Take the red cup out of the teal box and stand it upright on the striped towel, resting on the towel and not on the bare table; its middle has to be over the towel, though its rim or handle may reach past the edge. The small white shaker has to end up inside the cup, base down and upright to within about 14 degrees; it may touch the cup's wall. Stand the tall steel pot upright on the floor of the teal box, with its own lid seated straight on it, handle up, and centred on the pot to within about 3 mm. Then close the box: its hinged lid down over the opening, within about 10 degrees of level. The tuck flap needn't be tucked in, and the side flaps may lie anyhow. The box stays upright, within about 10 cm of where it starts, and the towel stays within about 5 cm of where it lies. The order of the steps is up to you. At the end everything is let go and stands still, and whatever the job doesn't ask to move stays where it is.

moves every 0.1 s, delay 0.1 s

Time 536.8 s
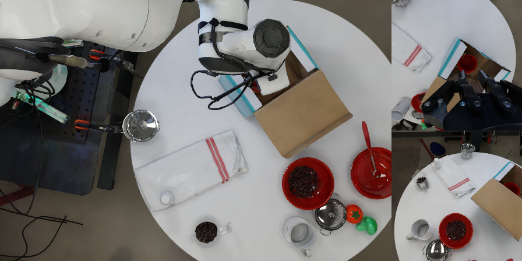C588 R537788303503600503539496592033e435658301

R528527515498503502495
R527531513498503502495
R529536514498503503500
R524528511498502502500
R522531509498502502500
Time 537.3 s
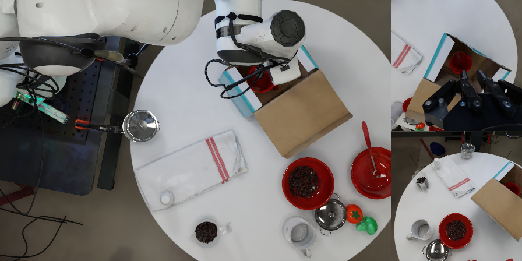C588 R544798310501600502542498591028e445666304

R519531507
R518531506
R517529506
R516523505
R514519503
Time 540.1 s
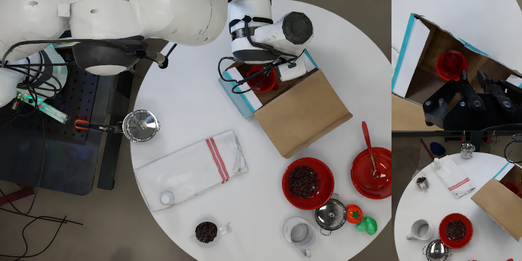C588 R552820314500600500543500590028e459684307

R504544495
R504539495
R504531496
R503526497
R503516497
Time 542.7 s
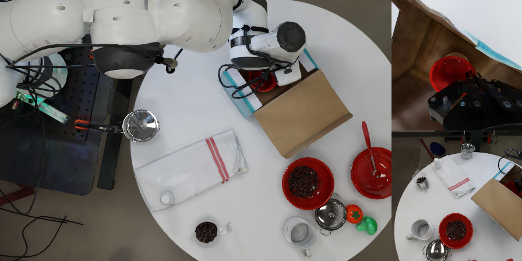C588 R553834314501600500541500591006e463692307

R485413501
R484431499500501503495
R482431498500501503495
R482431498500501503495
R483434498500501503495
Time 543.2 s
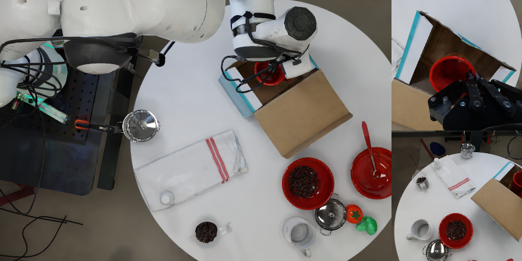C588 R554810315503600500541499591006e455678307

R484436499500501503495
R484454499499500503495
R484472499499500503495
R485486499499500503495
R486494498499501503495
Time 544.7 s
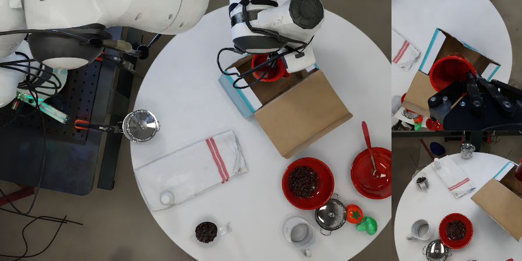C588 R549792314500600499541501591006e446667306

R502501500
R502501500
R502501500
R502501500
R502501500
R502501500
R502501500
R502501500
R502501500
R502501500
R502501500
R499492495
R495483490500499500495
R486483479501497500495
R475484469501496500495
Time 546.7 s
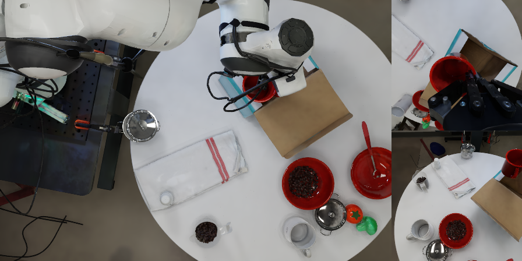C588 R542789299498600499539502592006e441662301

R459493464501493498495
R459493463501493498495
R459497464501493498495
R460500464501493498495
R461504465501493498495
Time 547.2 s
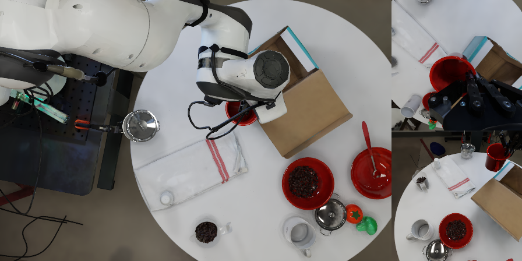C588 R530789284498600499534502594006e434657297

R463511468501493498495
R465517470502494498495
R467521472502494498495
R470525474502495498495
R472529475502495498495
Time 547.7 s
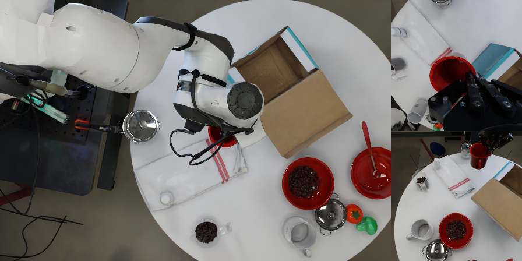C588 R519795270498600499528502596006e432656293

R475532476501495498495
R476535476501495498495
R477536475501495498495
R477536474501495498495
R477535474501495498495
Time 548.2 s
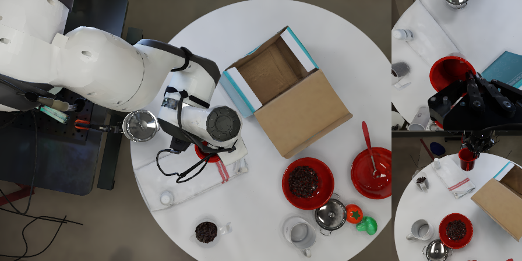C588 R510807260498600499524502597006e435659288

R477535474501495498495
R478535475502496498495
R479535477502496498495
R482533480502496498495
R485530484501496498495
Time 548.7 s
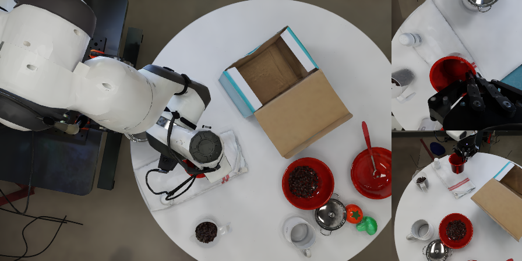C588 R501820249498600499521501598006e440665281

R492521491501497498495
R496518495501497498495
R500516497501498497495
R501515498501498497495
R501512498501498497495
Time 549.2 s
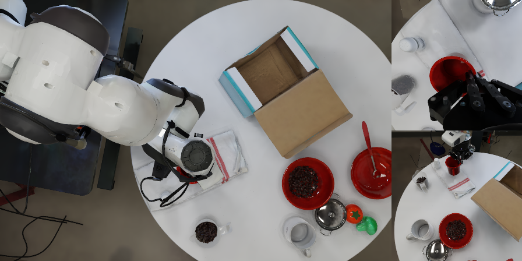C588 R497829245498600499519501598006e444670277

R502511498501498498495
R503510499501498498495
R503510500
R503510500501499497495
R503511500501499497495
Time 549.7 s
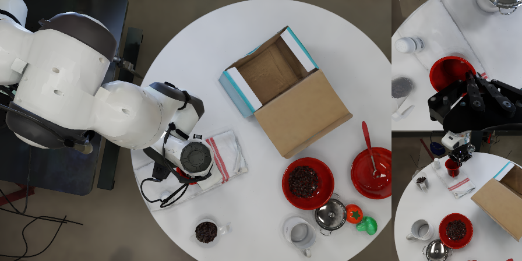C588 R497833244498600499518501598006e446673275

R502509500
R503506500
R503503500
R503501500
R503500500
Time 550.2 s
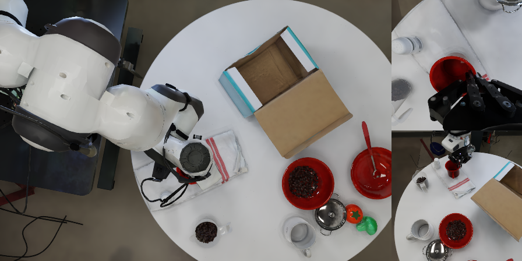C588 R497835244498600499518501598006e447675274

R503500500
R501500500
R500500501
hold
hold
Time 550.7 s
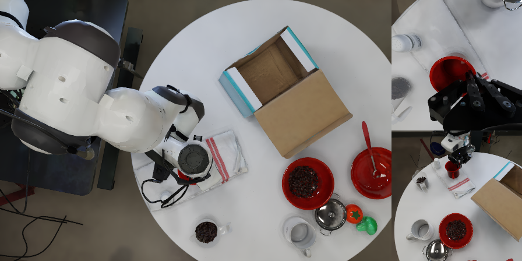C588 R497835244500600500517500599006e447675273

hold
hold
hold
hold
hold
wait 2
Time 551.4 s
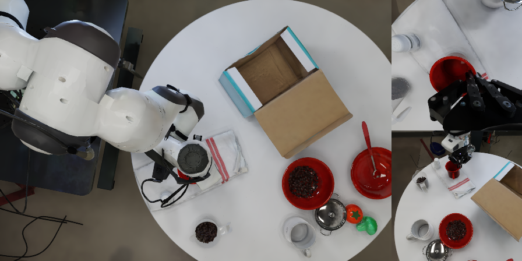C588 R497835244500600500517500599006e447675273

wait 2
R500498500500500500519
R500498500500500500519
R500498500500500500518
R500499500500500500508
hold
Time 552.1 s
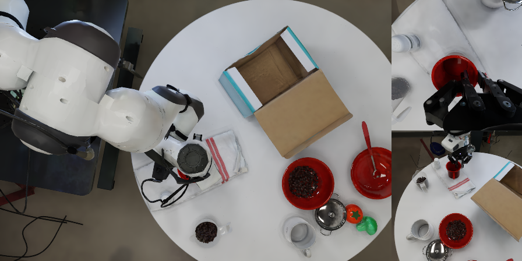C588 R497835244500600500517500599024e447675273

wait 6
R499486500
R499473499
R491467488500500501508
R481467478501500502508
R475471472501500502506
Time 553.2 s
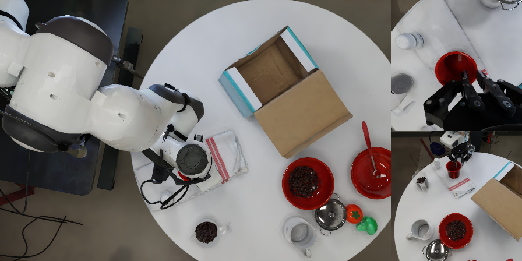C588 R498830242502600499517500598028e444671273

R470481466501500502509
R468490463501499502509
R467496462501499502509
R475500472
R476500472501499502509
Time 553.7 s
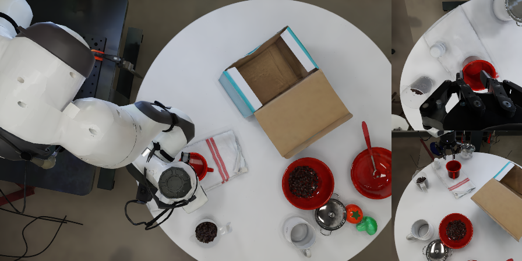C588 R488824229502600499518501598041e436666270

R479500473501499502509
R479500473501498502508
R481500474
R486500479
R489500482501499502505
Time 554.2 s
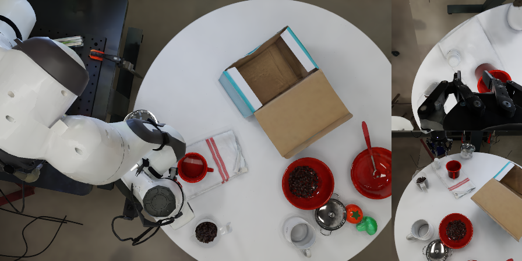C588 R480824219501600499518501598050e433666265

R492499484502499502505
R494500485
R494500486
R495500487
R495501488
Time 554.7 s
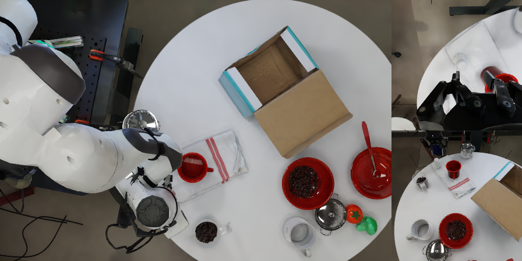C588 R477823215501600499518501598056e431666263

R496501488
R496501489
R498501492
R499502494
R501502495
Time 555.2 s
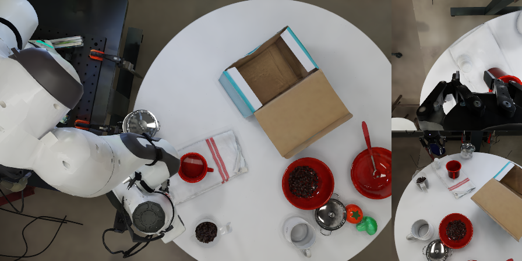C588 R475823212501600499518501598056e430666262

R501502496
R501502496
R501502496
R501502496
R501502496
R500503498
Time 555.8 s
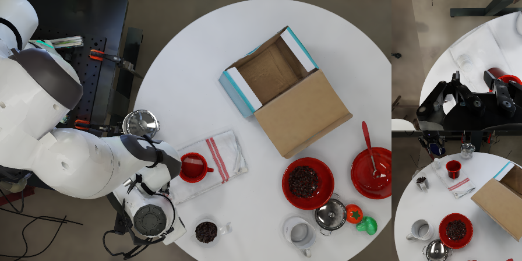C588 R475823212500600500518500598056e430667262

R500504499
R501504500
R501503501
hold
hold
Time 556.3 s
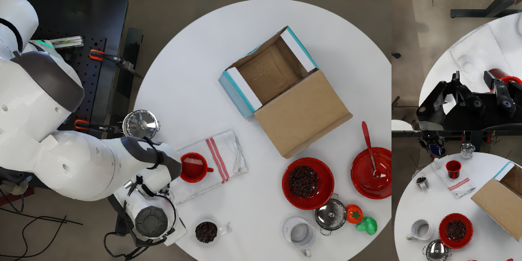C588 R475824211499600501517499599056e431668261

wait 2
R502512499
R503525498
R504537498
R504545496
R503544497
R502540497
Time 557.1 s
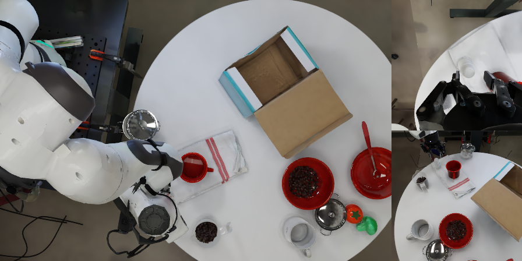C588 R475832212499600502516499599056e434673257

R503527497
R504515496
R504505496
R504500496
R503499497
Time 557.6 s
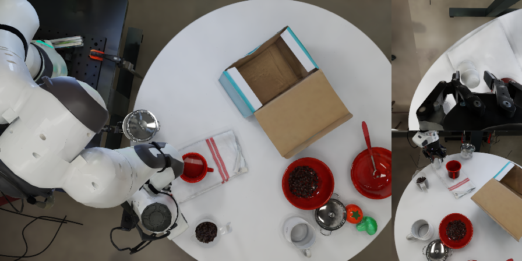C588 R475841212498600502516499599056e437680253

R502500498
R501500499498501499460
R500500500499501499460
R499501501499501499460
R498501502500501500460
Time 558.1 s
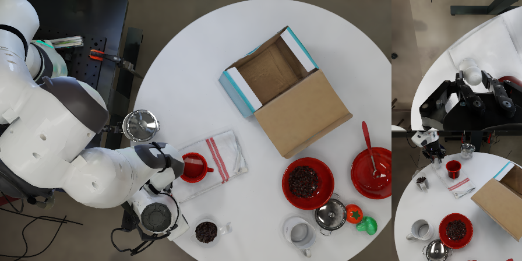C588 R476841210500600500517500599040e438680253

R498501503500501500463
R498500503500500500463
R498500503500500500463
R499500503
R499500502
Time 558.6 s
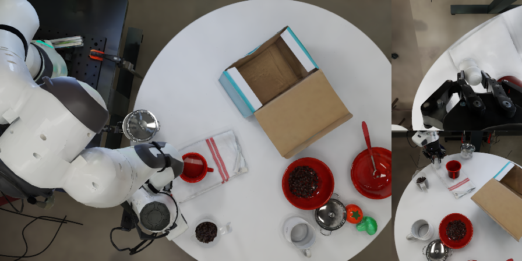C588 R476841211500600500517500598037e437680253

R499500502
hold
R499488502
R499476501
R500456502
R501438502
R508428511501505501490
R514424521501510501490
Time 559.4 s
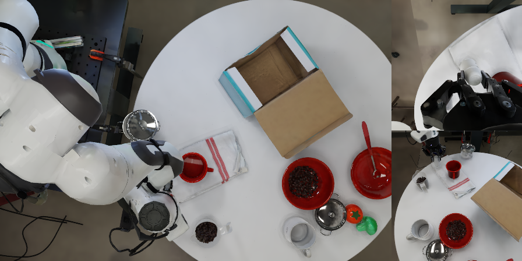C588 R477833211501600499517501598037e435674257

R520437531501514501490
R523452537501516501490
R520466536501516501490
R518479531501516502490
R515486525501515502490
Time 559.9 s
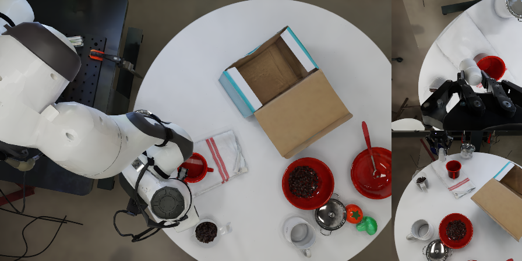C588 R487815222502600500533500594037e431663270

R513490520501513502490
R511492515501511502490
R509492511500509501490
R507492507500508501490
R506493505500507501490
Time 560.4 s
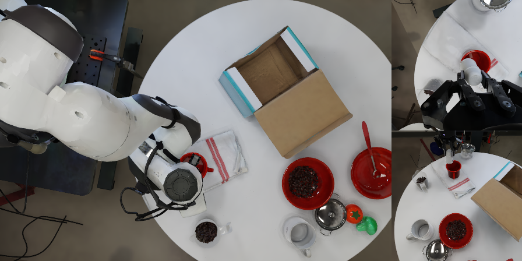C588 R492814231501600500546500589037e433662275

R505494504500506501490
R506494504500505501490
R506495504501505501490
R506495504501505501490
R505495501500504501490
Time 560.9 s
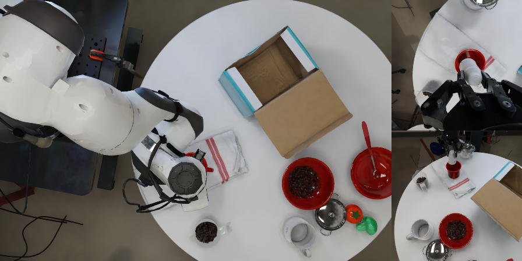C588 R495814234501600500551500586037e434662277

R503495499500503502490
R502495498
R501496496
R501496496
R500496495
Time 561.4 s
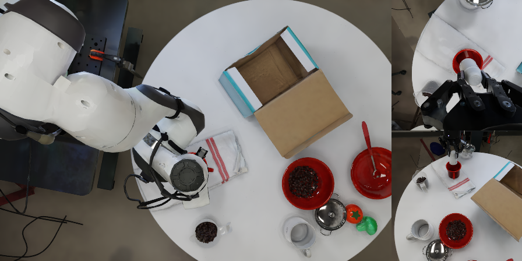C588 R495814235501600500553500585037e435662278

R501496496
R502496497
R502497498
R501498499
hold
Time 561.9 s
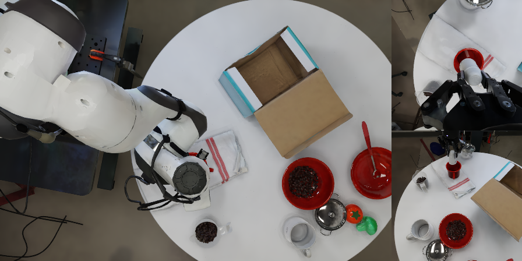C588 R496813234500600500554500584037e435662278

hold
hold
hold
R500509502
R501519505
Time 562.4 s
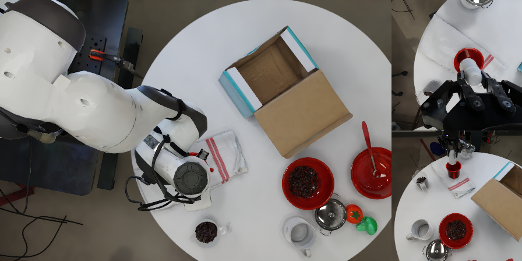C588 R496813234499600500554500584037e435662278

R501532505
R502542504
R505547502
R507546499
R508541497500501497490
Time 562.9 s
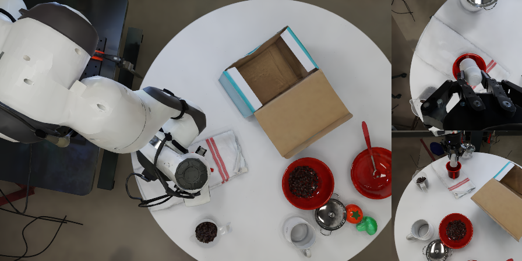C588 R494822236497600500552502585037e440666277

R508529496500502496490
R508524497500502496490
R508520497500501496490
R508519498500501496490
R508516498500501496490
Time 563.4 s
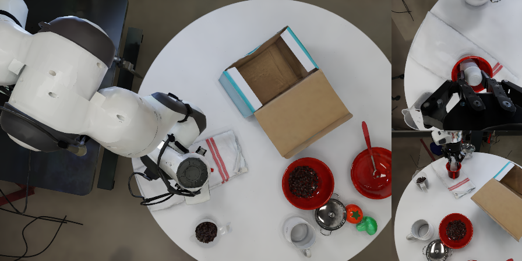C588 R494831236497600500553502585037e445672274

R507516498501501497490
R506516498501501497490
R506517499500501497490
R506517499500501496490
R506515499500501496490
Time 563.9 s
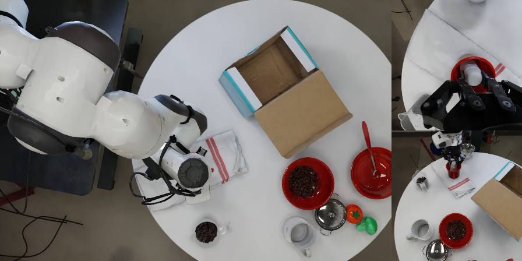C588 R494834235497600500553502585037e446675273

R506512499500501496490
R506510498500500496490
R506508498500500496490
R506507499501500497490
R505507499501500497490
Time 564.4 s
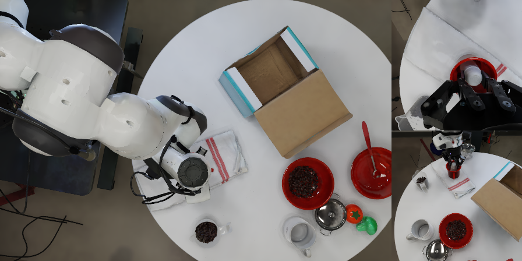C588 R495836236497600500553502585037e447676272

R504506499
R502505499
R501503499
hold
hold
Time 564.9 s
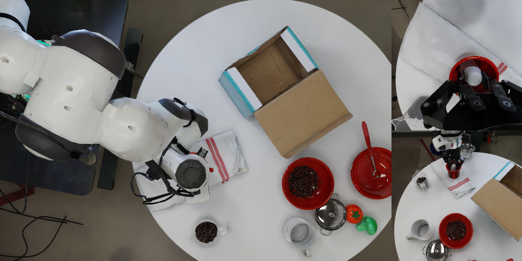C588 R496838235500600500553500585037e448678270

R500498501
hold
hold
hold
hold
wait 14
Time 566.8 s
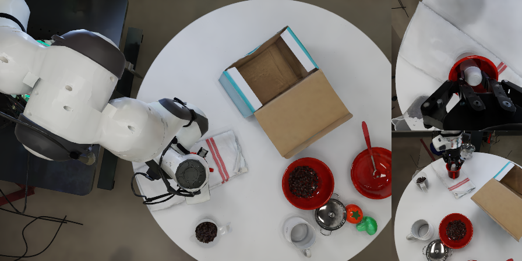C588 R496838235500600500553500585037e448678270

R500500500500500500514
R500500500500500500507
R500500500500500500507
hold
hold
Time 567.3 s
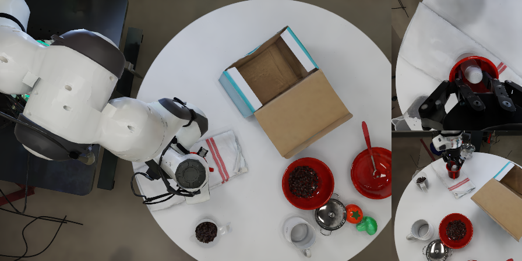C588 R496837235500600500553500585045e448677270

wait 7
R499490500
R498479501
R490464506500503500500
R482453512500505501500
R470460521500509501493
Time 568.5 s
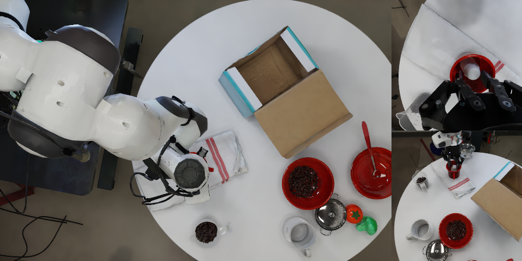C588 R495833235500600500554500584044e445674272

R462470528500512501493
R459482530501513501494
R458489529500514500495
R459492527499515499495
R462492524498515499500
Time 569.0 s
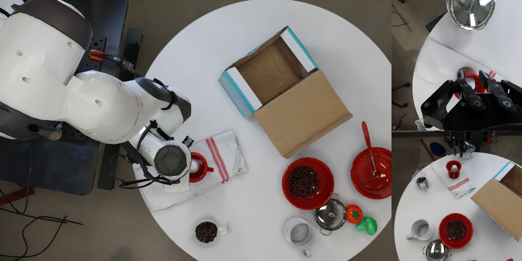C588 R483824245499600501564500577034e437663279

R465492523498514499495
R470491521498513499495
R475492518498511498500
R480492514499510498500
R486493510499508498500
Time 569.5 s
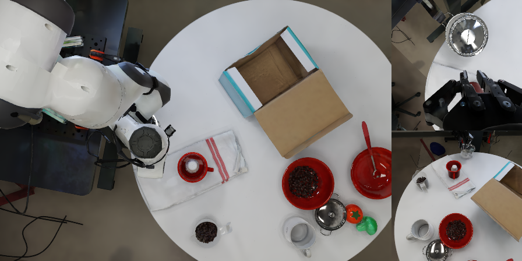C588 R469823253498600501575501566027e432658282

R490494508499507498500
R493495506499506498500
R495496505499505498500
R496497505498505498500
R496497504498505498500
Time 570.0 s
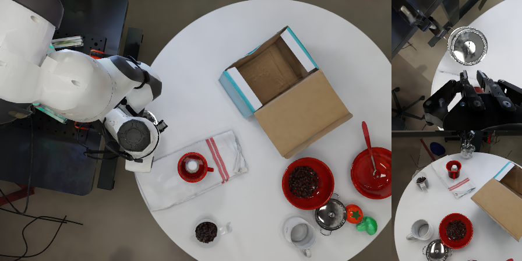C588 R464821257498600501579501562027e429656284

R496497504499505498500
R497497504499504498500
R500497502499504498500
R502497499499503498500
R504498498499502498500
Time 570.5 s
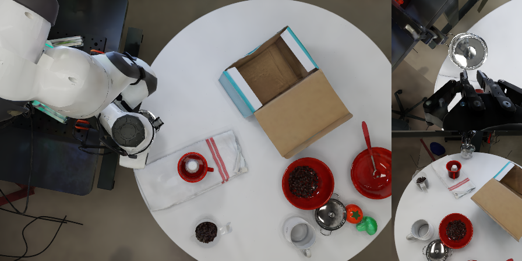C588 R461821259498600501581501559027e428656284

R505498497499502498500
R505499497
R504499497
R503499498
R502499498
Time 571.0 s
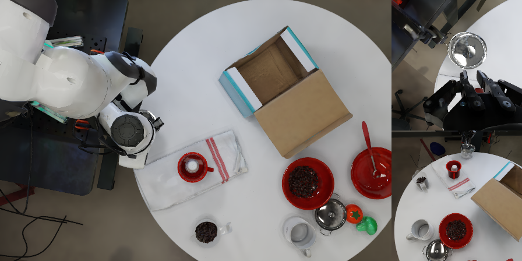C588 R462821259499600501581500558027e428655284

hold
hold
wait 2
R496511508
R492522515500498500500
R487532519
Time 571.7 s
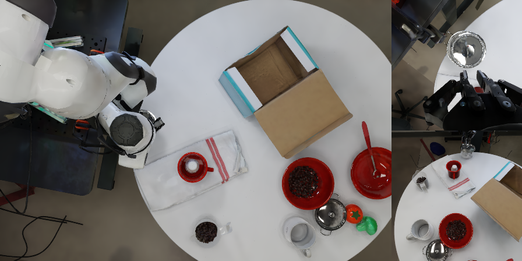C588 R462821259501600500582499558027e428656283

R485538518500497502500
R488533512
R491532509
R494529507
R496526505
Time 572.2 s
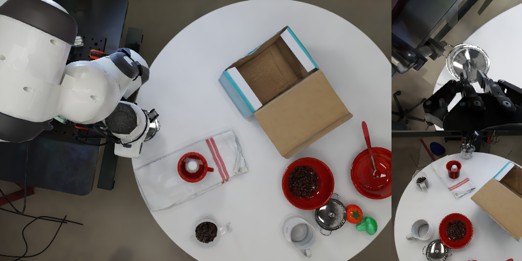C588 R457829265500600500580500559027e435662277

R499521503
R501516501
R503512500
R504509500
R503508500
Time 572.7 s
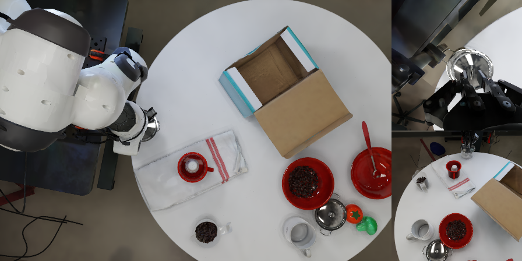C588 R456833266500600500581500559027e438666274

R503508500
R502508500500499500473
R501506500500499500473
R501504500500499500475
R500502500500500500486
